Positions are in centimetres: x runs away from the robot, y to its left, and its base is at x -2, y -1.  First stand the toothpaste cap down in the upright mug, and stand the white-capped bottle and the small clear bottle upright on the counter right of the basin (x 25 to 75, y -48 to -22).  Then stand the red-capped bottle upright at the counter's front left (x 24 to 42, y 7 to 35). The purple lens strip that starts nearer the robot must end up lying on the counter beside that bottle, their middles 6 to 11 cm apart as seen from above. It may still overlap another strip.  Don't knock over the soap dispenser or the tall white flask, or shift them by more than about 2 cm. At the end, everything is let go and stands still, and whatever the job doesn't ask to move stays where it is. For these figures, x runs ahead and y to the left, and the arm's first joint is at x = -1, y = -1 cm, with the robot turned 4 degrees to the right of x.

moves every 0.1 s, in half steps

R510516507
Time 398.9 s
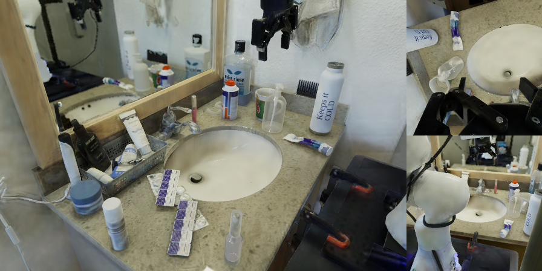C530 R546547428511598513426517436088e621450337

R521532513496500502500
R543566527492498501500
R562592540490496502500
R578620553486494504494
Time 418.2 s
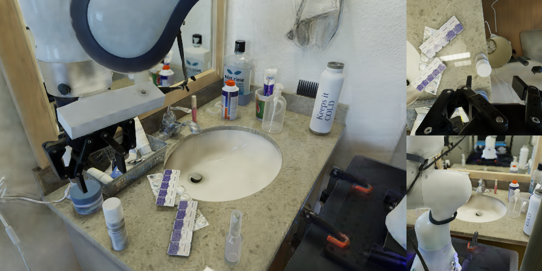C530 R456579343500600500429500430070e565466353

R503498501
R503498501
R503498501
R503498501
R503498501
R503498501
R503498501
R503498501
R503498501
R504500500
R504500500
R504502500
R504502500
R503526503
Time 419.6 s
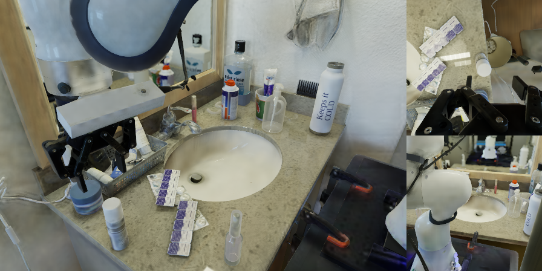C530 R456579343500600500429500430070e565466353

R501550506
R496594511
R483632512
R476644511
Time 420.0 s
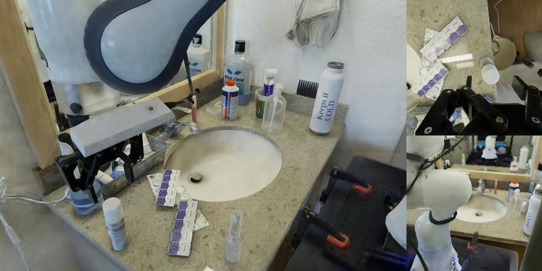C530 R458589345502600500429502430070e563468354

R473638508
R473612503
R472584501
R471550500
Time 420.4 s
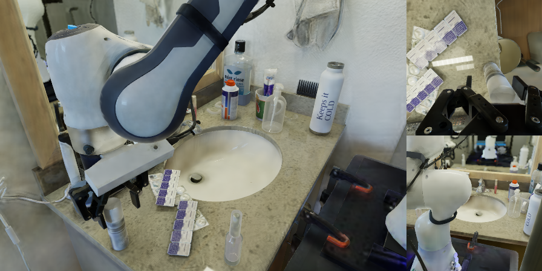C530 R459605345503600500429502430070e556474356

R471528498501498506500
R471514498501498506500
R471510498501498506500
R471512500501500506500
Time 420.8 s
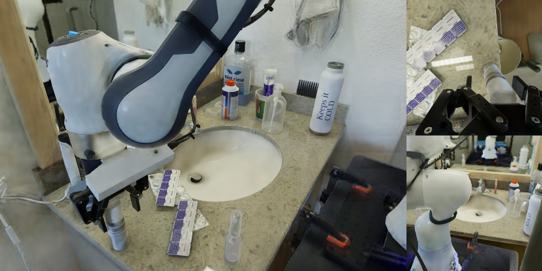C530 R458606345503600500429502430070e555475356

R472512501
R476512500502500504460
R482512499501500502460
R488510499501500502460
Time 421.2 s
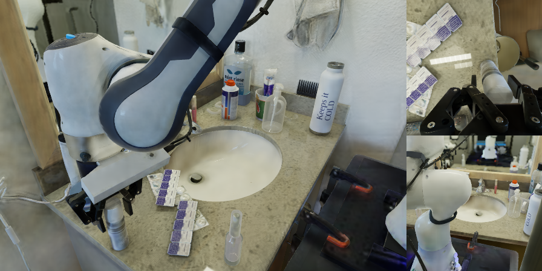C530 R455607345501600500429501430051e554477356

R493506499500500500460
R498500501500500500460
R501498502500500500463
R504498500500500500464
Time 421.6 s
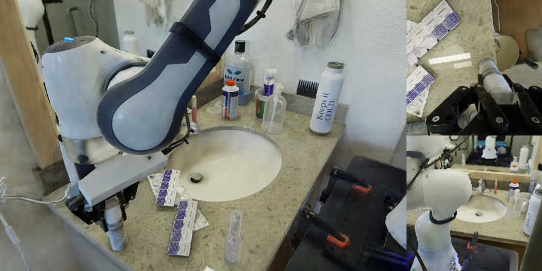C530 R454608345500600500429500430036e553478356

R504498500500500500464
R504498500
R504498500
R504498500
R504498500
R504498500
R504498500
R504498500
R504498500
R504498500
R504498500
R504498500
R504498500
R504498500
R504498500
R503498501
hold
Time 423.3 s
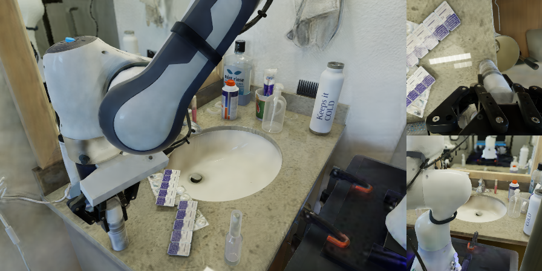C530 R455608345500600500429500430036e554477356

hold
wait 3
R498474501
R500452500
R512428517
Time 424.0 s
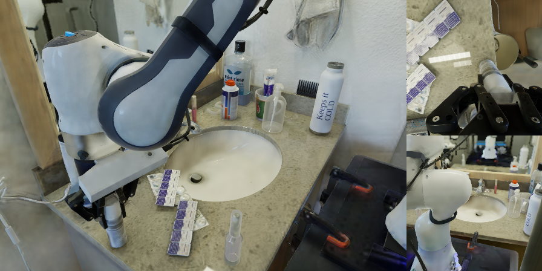C530 R454605346499600501429500430036e555476356

R530416533499504498490
R565432572498506495490
R594454603497508493490
R618478631497510493490
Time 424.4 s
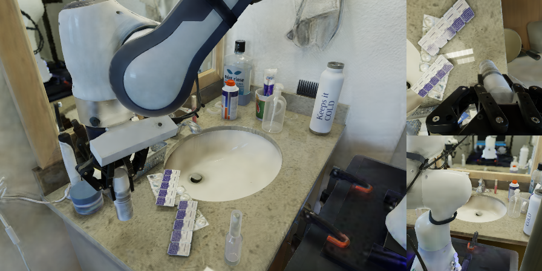C530 R460595357498600502425500434036e563469357

R628490644495512494490
R630494648495512498490
R626494645496510500490
R628494640496510502490
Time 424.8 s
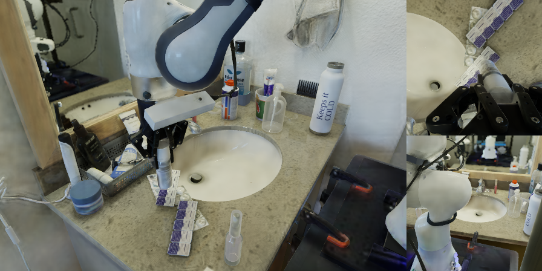C530 R478595381501600501420502440036e573462362

R629494633496510502490
R634494624496510502490
R639494620496510502490
R645494613497510503490
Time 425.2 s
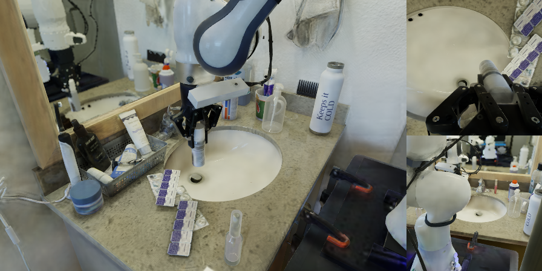C530 R499596403502600501415502447036e583458364

R647494608497510503490
R652494601499510503490
R654494595499510503490
R658496589499508503490
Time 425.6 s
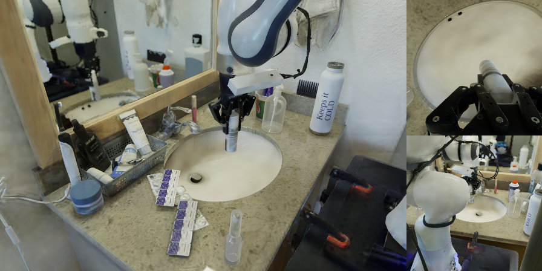C530 R523596420502600500411502455036e592455364

R658496585500508504490
R661498581500508504490
R661498581500508504490
R659498580499508503490
